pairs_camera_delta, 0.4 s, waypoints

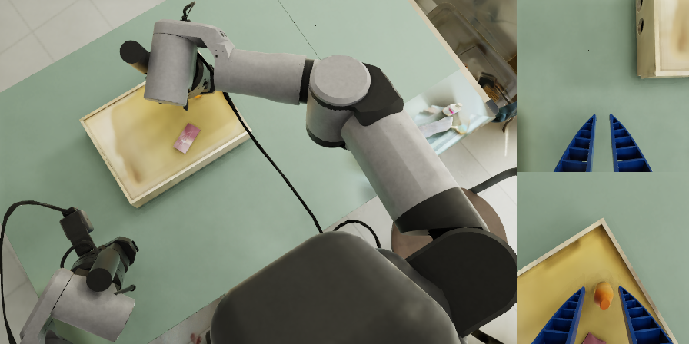R -138 -185 936, -1 -9 100, 100 -4 1, 44. L -304 157 879, -20 -13 97, 84 -53 10, 17. Camera 983, 0 -19 -98

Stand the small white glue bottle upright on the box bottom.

R: position x=+0 y=-13 z=-66 rotation rx=+0.0 ry=+0.1 rz=-0.3 | L: position x=+0 y=+0 z=+0 rotation rx=+0.1 ry=+0.0 rz=+0.0 grip=+1
